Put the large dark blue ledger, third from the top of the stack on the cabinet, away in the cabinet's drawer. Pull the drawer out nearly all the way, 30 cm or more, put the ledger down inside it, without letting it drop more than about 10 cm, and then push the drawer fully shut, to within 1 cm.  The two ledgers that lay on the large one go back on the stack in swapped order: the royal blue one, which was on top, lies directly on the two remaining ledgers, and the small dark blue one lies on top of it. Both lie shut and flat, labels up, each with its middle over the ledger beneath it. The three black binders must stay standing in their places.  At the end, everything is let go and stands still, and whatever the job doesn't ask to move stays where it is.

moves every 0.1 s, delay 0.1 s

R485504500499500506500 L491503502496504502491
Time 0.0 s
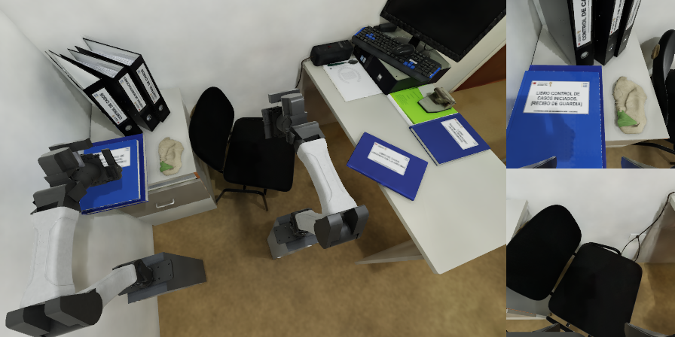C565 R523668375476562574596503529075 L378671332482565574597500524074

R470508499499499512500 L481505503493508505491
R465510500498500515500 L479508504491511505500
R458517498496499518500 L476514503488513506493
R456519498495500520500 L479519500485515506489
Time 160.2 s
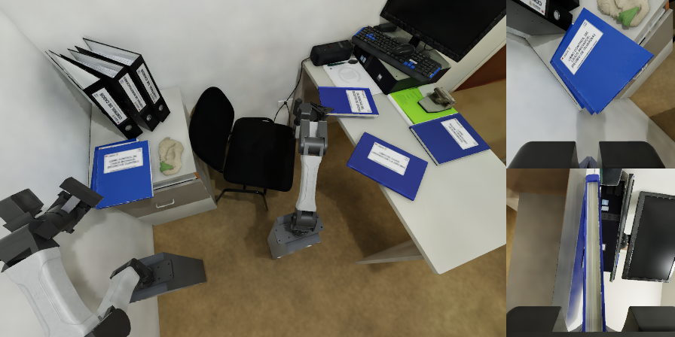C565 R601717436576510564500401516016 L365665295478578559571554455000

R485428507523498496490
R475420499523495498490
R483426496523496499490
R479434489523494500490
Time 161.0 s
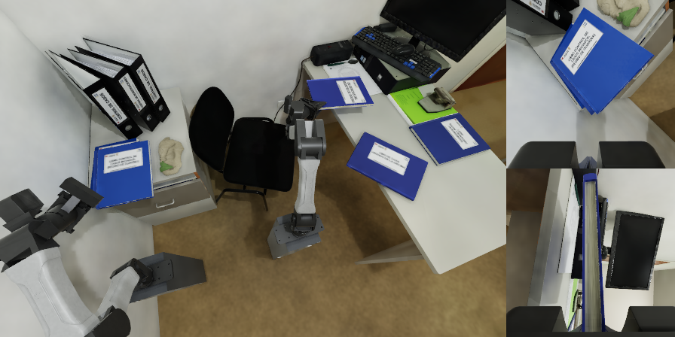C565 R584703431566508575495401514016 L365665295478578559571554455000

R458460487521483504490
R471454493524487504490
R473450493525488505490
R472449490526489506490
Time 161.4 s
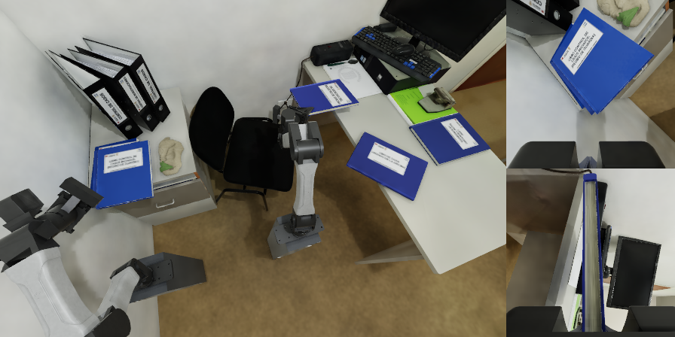C565 R570704428552511585494402516016 L365665295478578559571554455000

R468451484524488507490
R476454488523491507490
R471455490523489508490
R468456490523487508490
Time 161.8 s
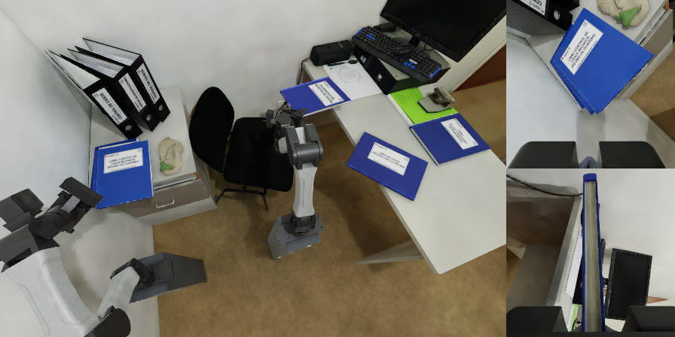C565 R560701423543511590493401515016 L365665295478578559571554455000

R464456485522486509490
R473458489522489509490
R471456490523489510490
R470454490523488510490
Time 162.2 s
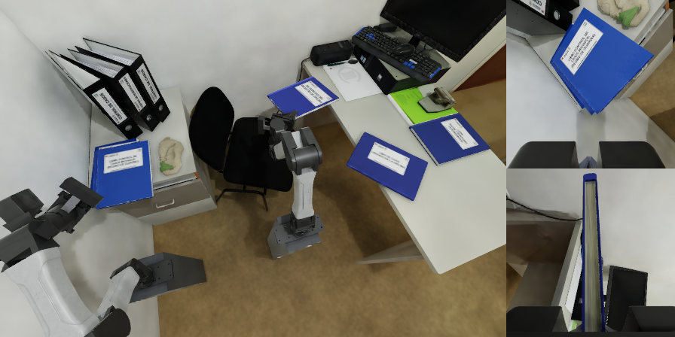C565 R549700419530512595492401514016 L365665295478578559571554455000

R466454485522487511490
R474455489522490511490
R470454490522488512490
R469453489522488512490
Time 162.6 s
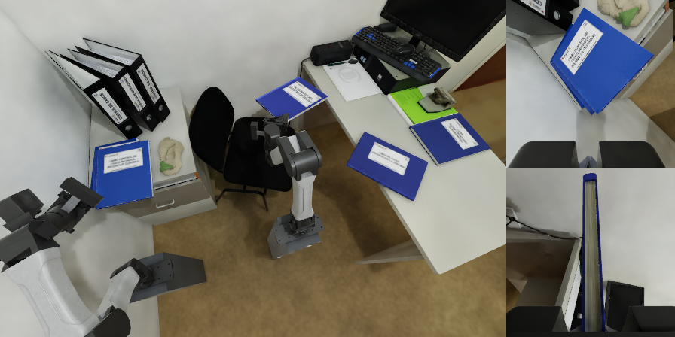C565 R538699414518512598492401513016 L365665295478578559571554455000

R465454485521487512490
R473455490520490512490
R470454490520489513490
R469454489520488514490
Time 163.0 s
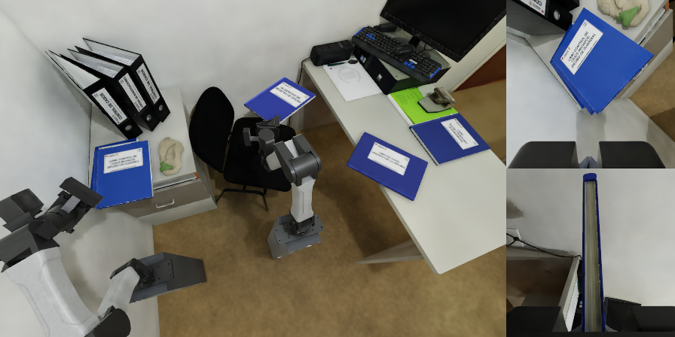C565 R528697410506512599491401512016 L365665295478578559571554455000

R465455484519487514490
R473457489519489514490
R471457488518488515490
R469456487518488515490
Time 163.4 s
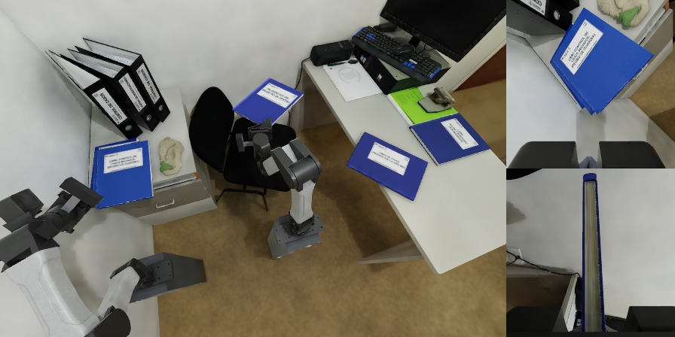C565 R517696405493512599491401511016 L365665295478578559571554455000

R465455482518487516490
R473456488518490516490
R471457486517489516490
R470457484516488517490
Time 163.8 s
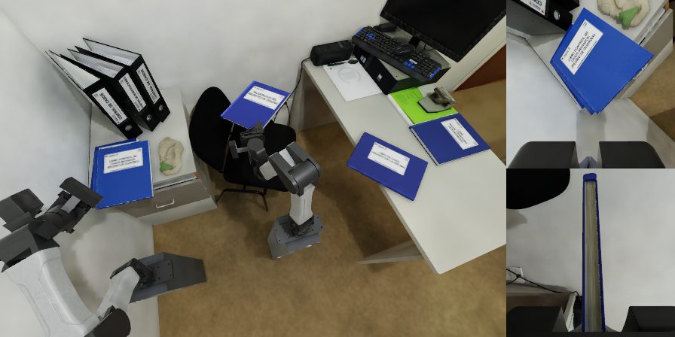C565 R506695400480512597490401510016 L365665295478578559571554455000

R467456480516487517490
R475456486516490517490
R473457485516489518490
R471459482515488518490
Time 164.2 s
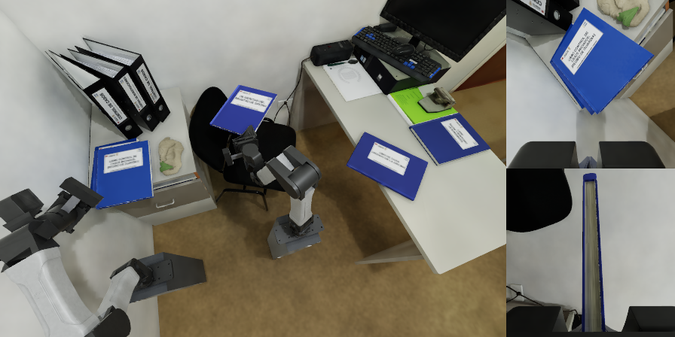C565 R497695394468512594490401509016 L365665295478578559571554455000

R468459477515487518490
R474457483515489519490
R472455483515488520490
R471453482515488521490
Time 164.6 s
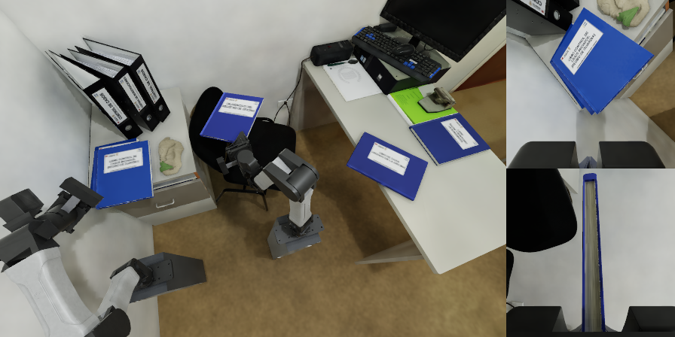C565 R487697387456514589487401510016 L365665295478578559571554455000

R468453478514487522490
R475453483514490522490
R473453482513489522490
R471453481512488522490
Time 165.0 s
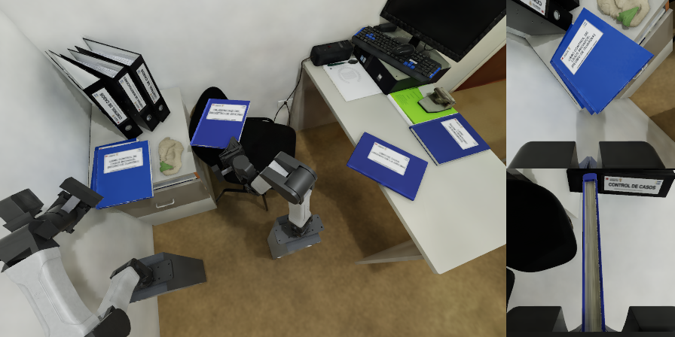C565 R478697380446514583488401508016 L365665295478578559571554455000

R468454478512487522490
R474455483511490522490
R471455482511488523490
R468456480510487523490
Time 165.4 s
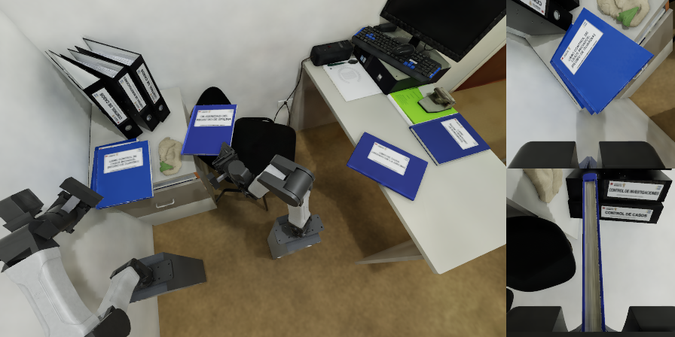C565 R469697373436513576488401507016 L365665295478578559571554455000

R465456478510487523490
R471457484509489522490
R467459483509488522490
R464459483508488523490
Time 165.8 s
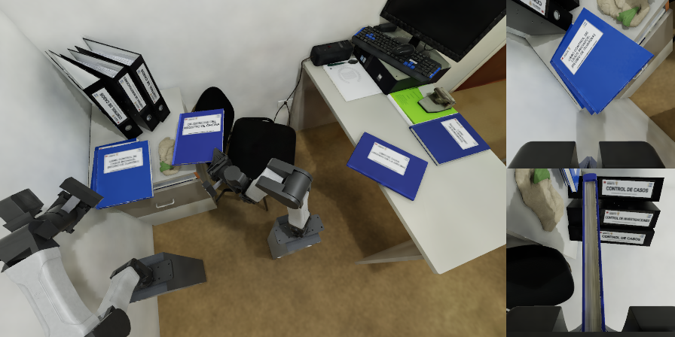C565 R461697365427513567488401506016 L365665295478578559571554455000

R459460481507487523490
R466458486507490523490
R464456484507490524490
R461457483507491523490
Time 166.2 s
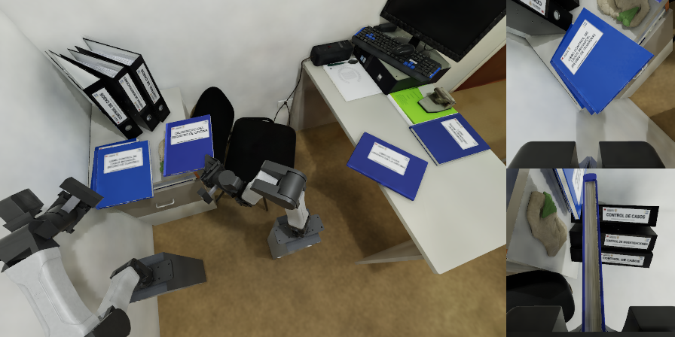C565 R452698359420513558488401505016 L365665295478578559571554455000

R457459482506491523490
R466460487506493523490
R467461487505495522490
R465464487505496522490
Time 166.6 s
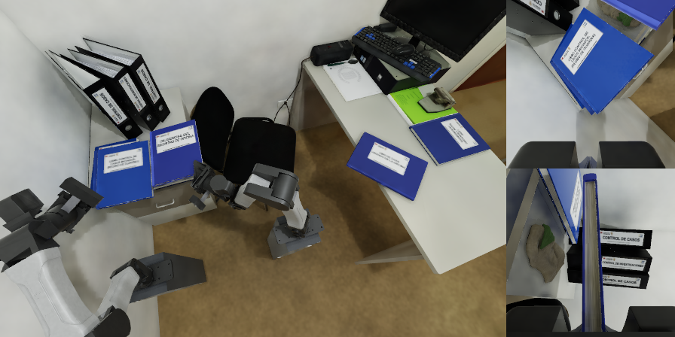C565 R441698352415511551489401504016 L365665295478578559571554455000

R459465485505497522490
R468465489504498521490
R468466488504500521490
R468468489503502520490
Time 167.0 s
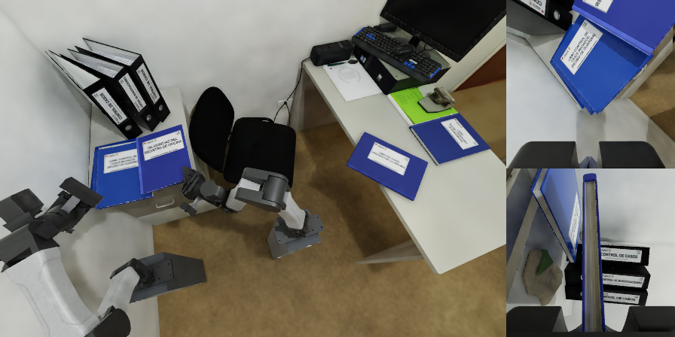C565 R431698345412509546491400502016 L365665295478578559571554455000

R461472489503504519490
R472473493503504518490
R471477491502504517490
R470479491502505517490
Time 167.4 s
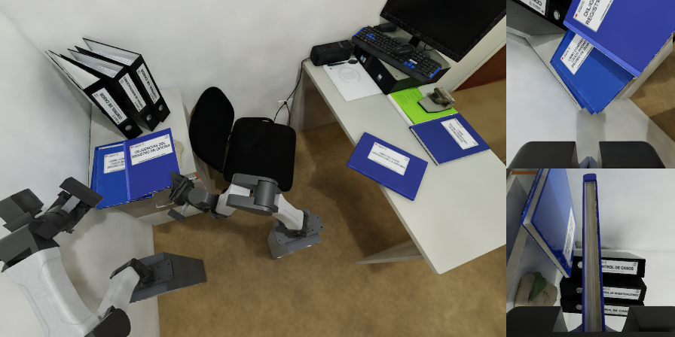C565 R421698339411506546493400501016 L365665295478578559571554455000

R464481490502506517490
R472480493502505516490
R473481493501504516490
R474483495501504516490
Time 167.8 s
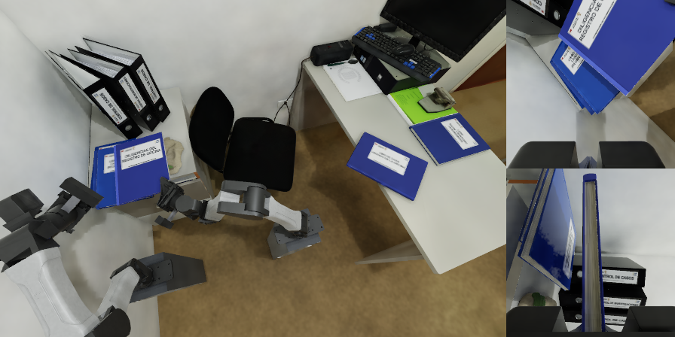C565 R411700334412505548494400499016 L365665295478578559571554455000

R472484498501505516490
R476485499500505515490
R481487502500504515490
R484488506500503515490
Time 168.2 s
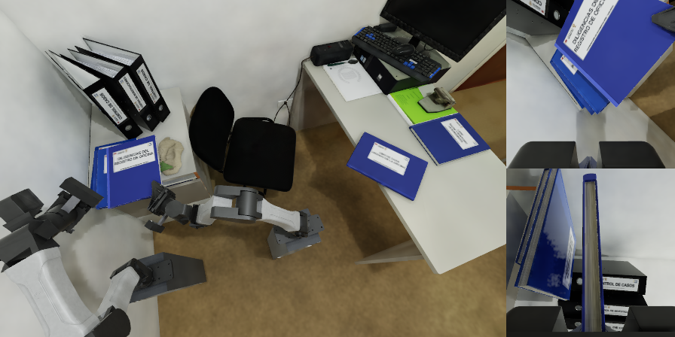C565 R403701332414504550494400498016 L365665295478578559571554455000

R487488510500503515490
R489488512500503515490
R490486511500502515490
R490484511500502516490
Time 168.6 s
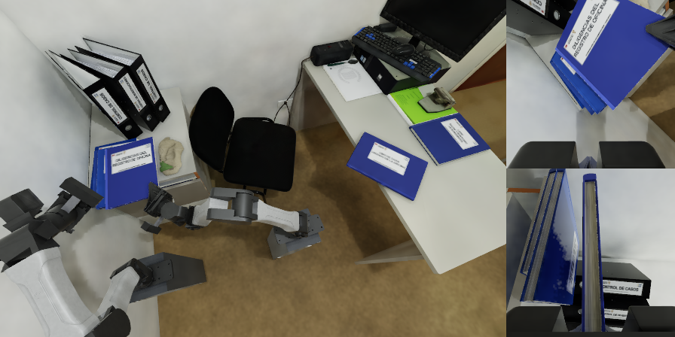C565 R400704332414505551493400498016 L365665295478578559571554455000

R490483511500502517490
R490482511500502517490
R493481511500502517490
R496480511500502516490
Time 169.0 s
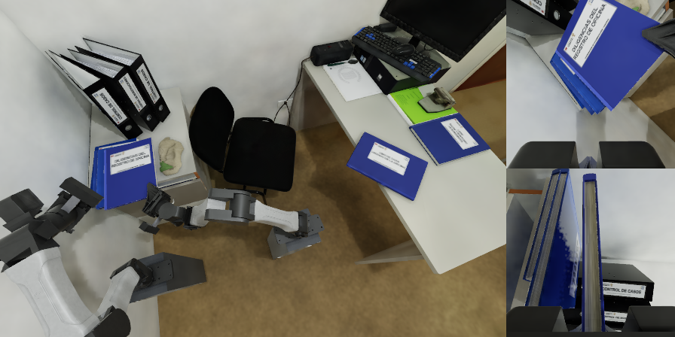C565 R397706332414505551493400498016 L365665295478578559571554455000

R497479511500502516490
R497478511500502517490
R497478511500502517490
R497477511500502517490
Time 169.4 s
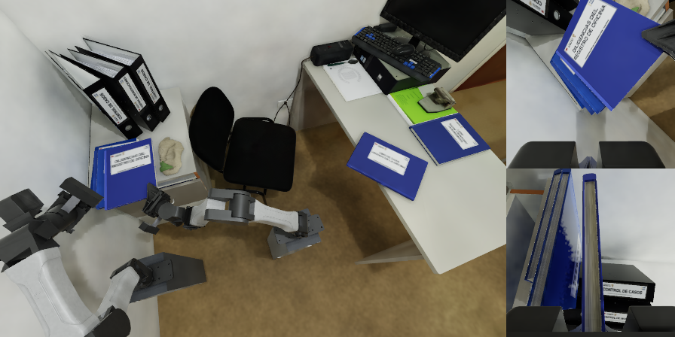C565 R397706332414505551493400498016 L365665295478578559571554455000

R499477510500501517490
R501475508500501516490
R501473505500501516490
R500471500500500516490
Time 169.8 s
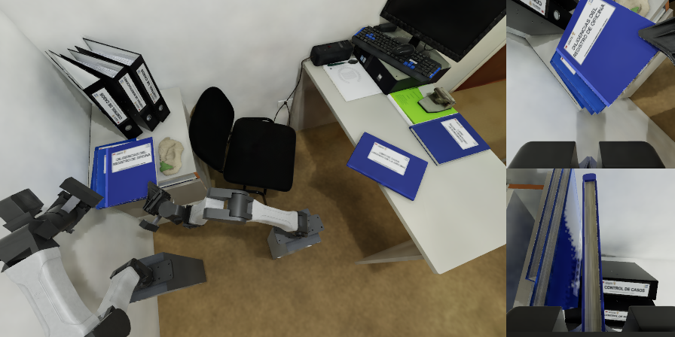C565 R397708336415504553494400499016 L365665295478578559571554455000

R499471497500499515490
R500474496500499513490
R500480496500499510490
R500486496500499507490
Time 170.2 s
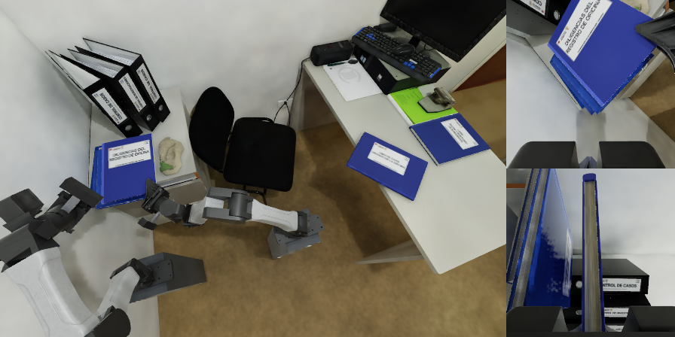C565 R397703336415496553503400498016 L365665295478578559571554455000

R500490497500499505490
R500494499500499503490
R501495499
R501496499
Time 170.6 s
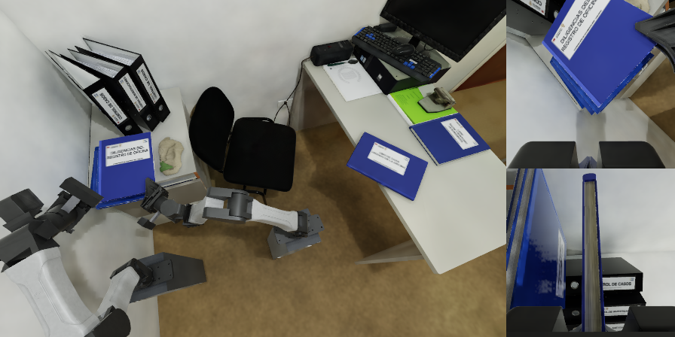C565 R397702336415494553506400498016 L365665295478578559571554455000

R501497499
R501497500
R501505499500500500490
R501514499500500499490
R501522498499500498490
R501529498499500496490
R501529498499500496490
R501530498499500495490
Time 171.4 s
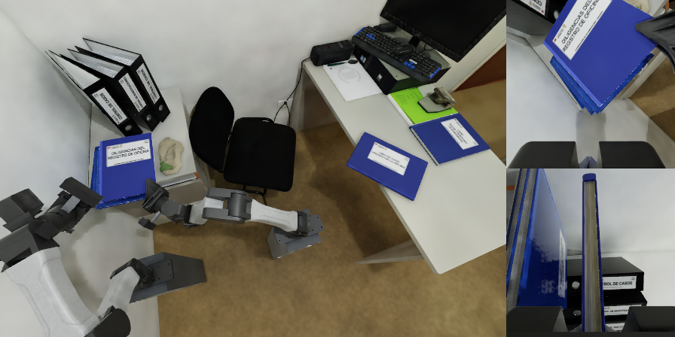C565 R397705336415494553506400499016 L365665295478578559571554455000

R501526498499500495490
R500523497500500496490
R500519497500500496490
R500520497500500496490
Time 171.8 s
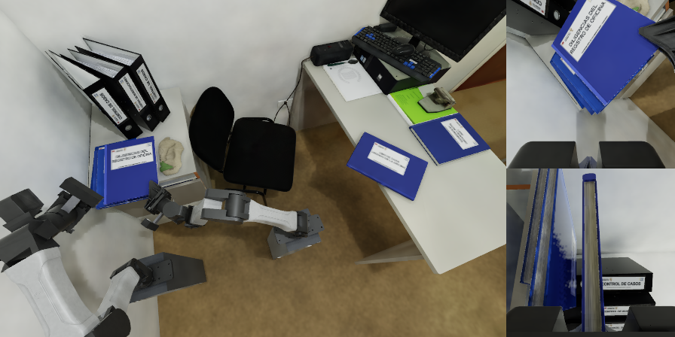C565 R397710336415497553503400499016 L365665295478578559571554455000

R499519497499500496490
R499519497499500495490
R499520498499500495490
R499521498499500494490
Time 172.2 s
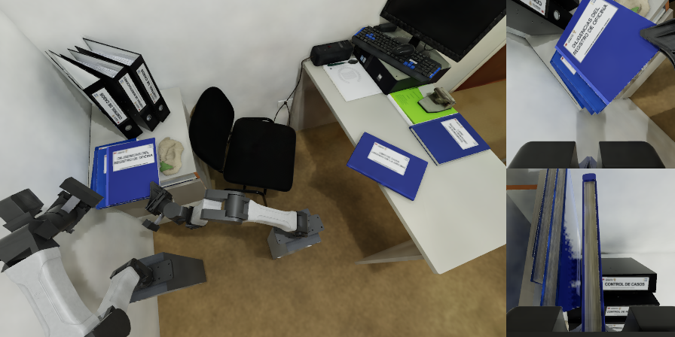C565 R397711336415498553502400500016 L365665295478578559571554455000

R499521498500500494490
R499520498500500494490
R499518498500500494533
R499516498500500495533
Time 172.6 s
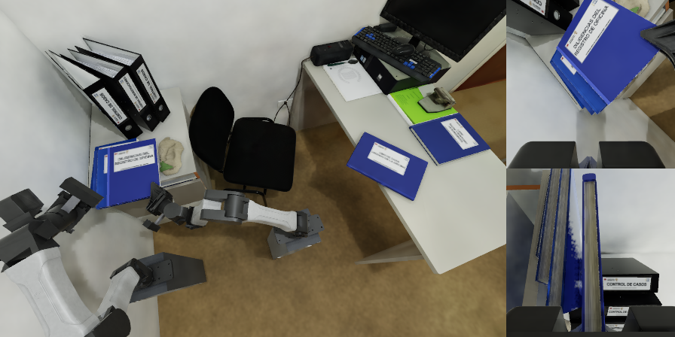C565 R397713336415499553502400500018 L365665295478578559571554455000

R499516498500500495530
R501525498500500490508
R502532499500500487495
R502533499500500487500
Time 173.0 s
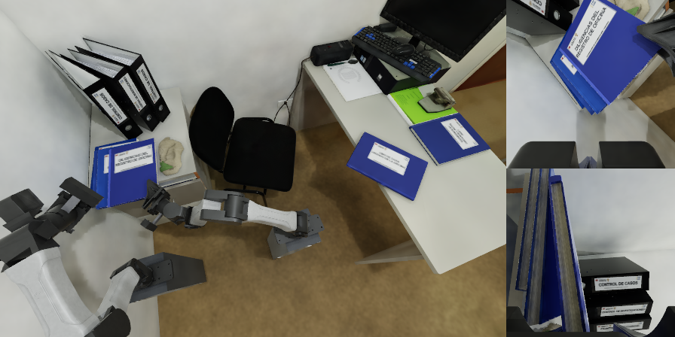C565 R397708335415493553508400499049 L365665295478578559571554455000

R502532499499500487500
R502531499499500488500
R502526499499500490500
R502518499499500493500
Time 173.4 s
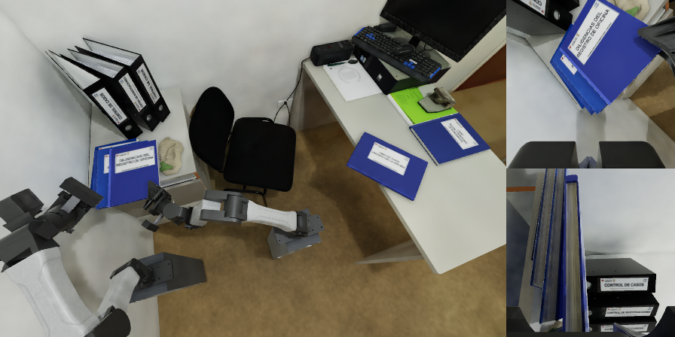C565 R397713335415498553502400500049 L365665295478578559571554455000

R502512499499500495500
R502512499499500495500
R502512499499500495500
R502511500499500496500
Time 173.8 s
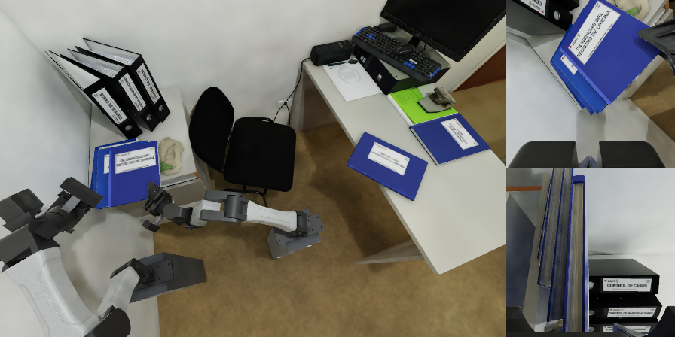C565 R397713335415499553501400500049 L365665295478578559571554455000

R502510501499500496500
R502507502
R501504502
R501501502
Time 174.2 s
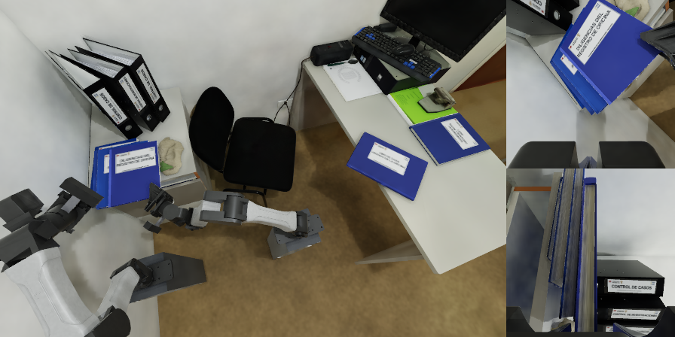C565 R397716335415503552497400500049 L365665295478578559571554455000

R500499502
R500498502
R500498501
R500498500
R500498500
R500498500
R500498500
R499498500
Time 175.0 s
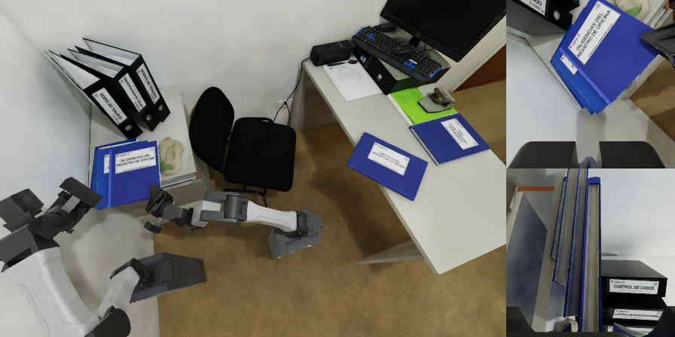C565 R397717335415503552497400501048 L365665295478578559571554455000

R499497500
R499498500
R499498499
R499498499
R500497500
R500498500
R500498500
R513498492
R526498485
R525496487
R525487481501501504500
R527481479501501506500
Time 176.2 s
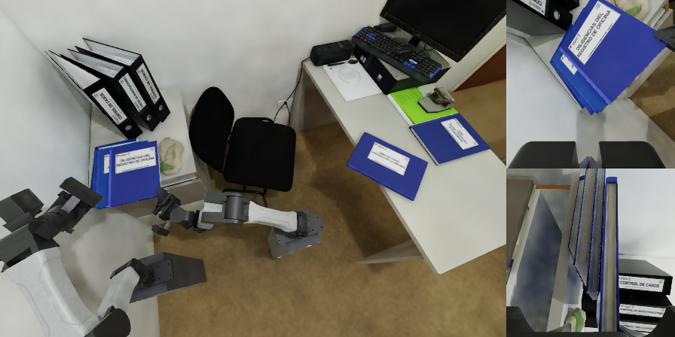C565 R405720331415507552492400501049 L365665295478578559571554455000

R524482484501501506500
R526479484500502506500
R527475486500502506500
R528474488500503506500
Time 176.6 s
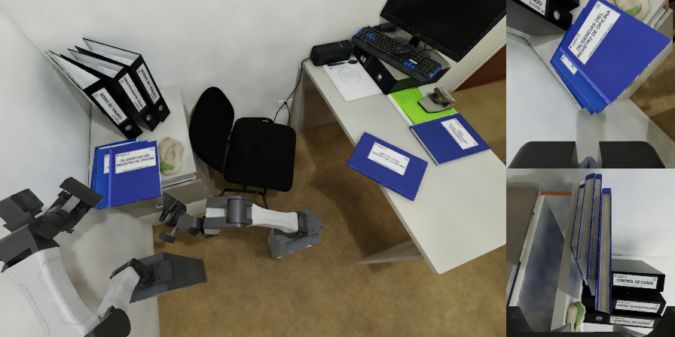C565 R414719325414507551492400500049 L365665295478578559571554455000

R533463481500502506500
R539456476500502506500
R531463482500502505500
R515471491500502507500
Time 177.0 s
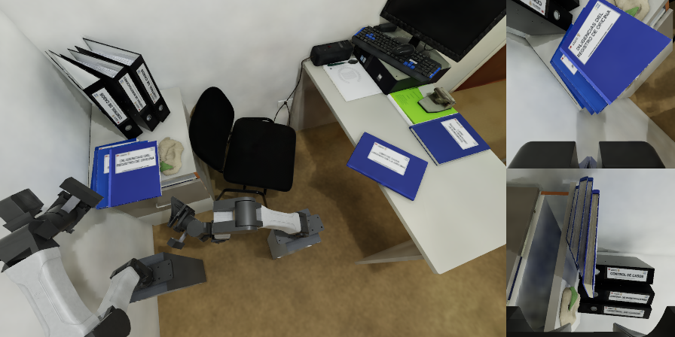C565 R425710317414506551493400500049 L365665295478578559571554455000

R504486501500503505500
R504498506500503501500
R503499505500503500500
R503499505
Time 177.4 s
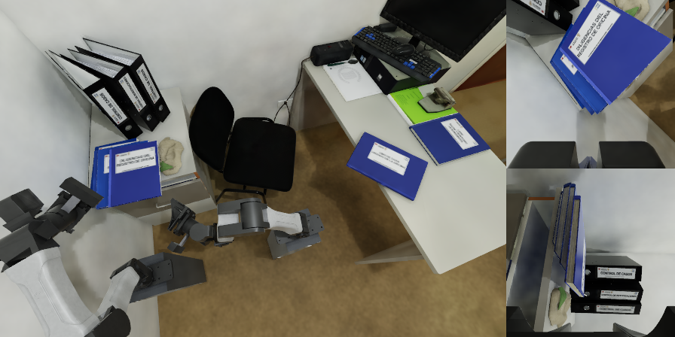C565 R425707315414502551497400500048 L365665295478578559571554455000

R502499504
R502499503
R501499503
R501499502
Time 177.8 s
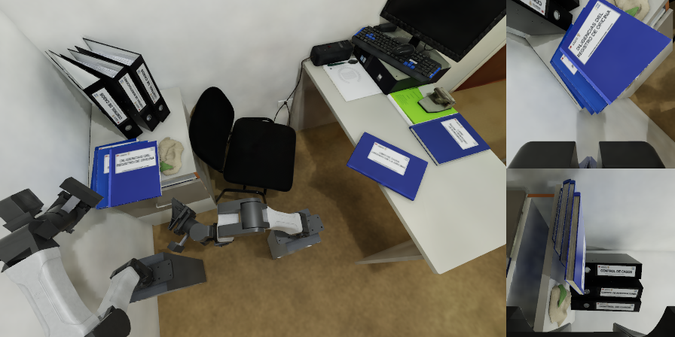C565 R425707316415502552497400500048 L365665295478578559571554455000

hold
hold
hold
hold
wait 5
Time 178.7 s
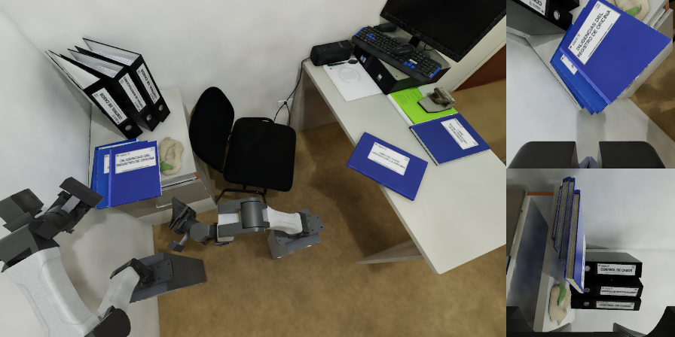C565 R426707316415502553498400500048 L365665295478578559571554455000

hold
hold
hold
hold
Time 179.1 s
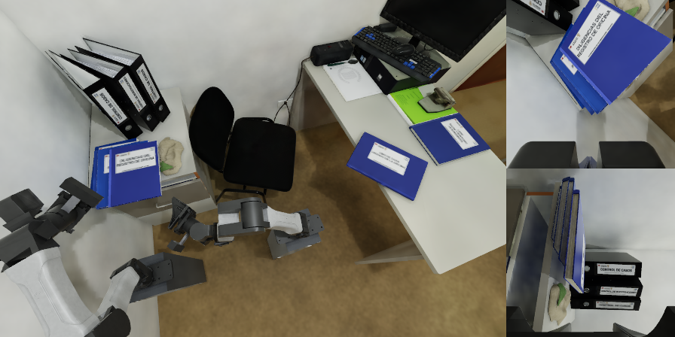C565 R426707316415502553498400500048 L365665295478578559571554455000

hold
hold
hold
hold
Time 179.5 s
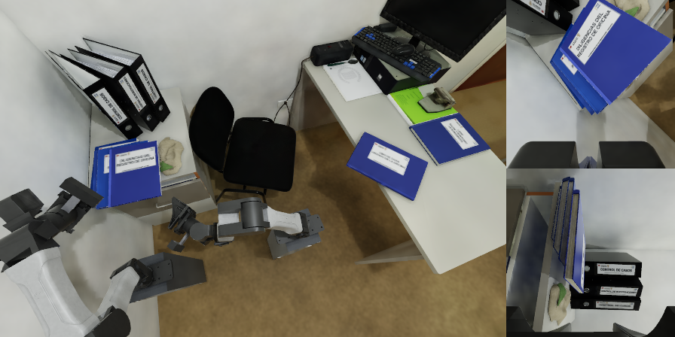C565 R426707316415502553498400500048 L365665295478578559571554455000

done
